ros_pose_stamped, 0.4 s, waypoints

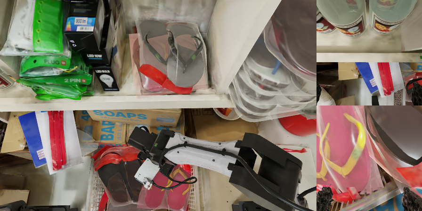R 174 -3 288, -3 11 -99, 55 83 8, 75. L 277 416 639, 47 -1 -88, -1 -100 1, 94. Camera 58 -2 1060, 40 -2 -92, -2 -100 1
right_pose: {position: {x: 0.1738, y: -0.0032, z: 0.2880}, orientation: {x: -0.287, y: -0.956, z: -0.050, w: 0.031}}
right_gripper: {position: 0.0751}
left_pose: {position: {x: 0.2769, y: 0.4165, z: 0.6393}, orientation: {x: 0.970, y: -0.004, z: 0.243, w: 0.004}}
left_gripper: {position: 0.0940}

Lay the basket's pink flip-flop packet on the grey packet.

right_pose: {position: {x: 0.1671, y: -0.0198, z: 0.2558}, orientation: {x: -0.223, y: -0.975, z: 0.018, w: 0.011}}
right_gripper: {position: 0.0761}
left_pose: {position: {x: 0.2768, y: 0.4165, z: 0.6394}, orientation: {x: 0.970, y: -0.004, z: 0.243, w: 0.005}}
